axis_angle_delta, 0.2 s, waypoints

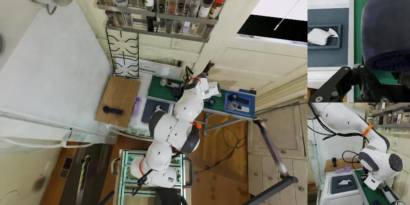R 541 -148 128, 11 68 -72, 98 -20 -4, 39. Camera 132 -7 1152, 31 3 -95, 6 -100 -1

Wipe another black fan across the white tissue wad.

position: 1.5 1.5 1.7; rotation: 0.68 -0.60 0.41 3.8; gripper: 0.0
